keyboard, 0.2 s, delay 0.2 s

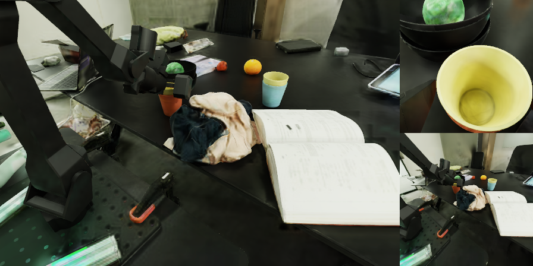R -103 286 626, 25 56 79, 95 0 -31, 86. Camera 374, -1 59 81, 100 2 0

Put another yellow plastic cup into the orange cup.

> a3 r22 s14
